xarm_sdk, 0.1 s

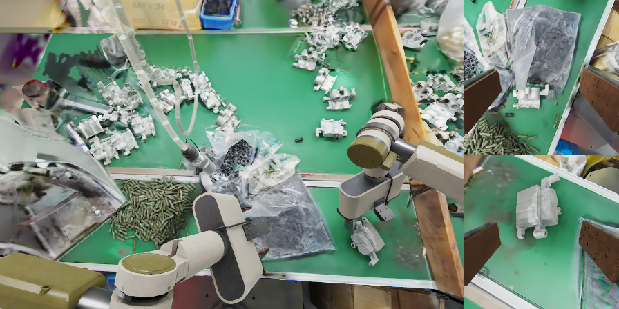R 401 -352 80, -47 -26 -84, -47 88 0, 84. L 364 -60 185, 14 -37 -92, -92 -38 1, 84. Camera 360 -31 672, 34 5 -94, 4 -100 -4
right.set_servo_cartesian([401.3, -351.5, 79.9, -179.8, -32.4, -152.0])
right.set_gripper_position(850)
left.set_servo_cartesian([364.2, -59.6, 185.1, 179.4, -23.2, -67.3])
left.set_gripper_position(850)

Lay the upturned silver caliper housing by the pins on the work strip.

right.set_servo_cartesian([410.6, -339.3, 111.4, -179.9, -32.1, -152.0])
